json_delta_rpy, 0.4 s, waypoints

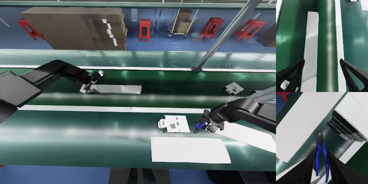R 289 -368 73, -23 27 -94, 78 63 -1, 36. L 522 277 138, 0 -58 -82, -100 -1 0, 99. Base. Camera 219 23 590, 51 0 -86, 0 -100 0

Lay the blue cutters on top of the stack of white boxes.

{"right": {"position": {"x": 2.9, "y": 15.0, "z": 59.2}, "rotation": {"roll": -0.9, "pitch": -0.7, "yaw": -5.2}, "grip": 0.32}, "left": {"position": {"x": 0.0, "y": 0.0, "z": -0.2}, "rotation": {"roll": 0.0, "pitch": 0.0, "yaw": -0.1}, "grip": 1.00}}
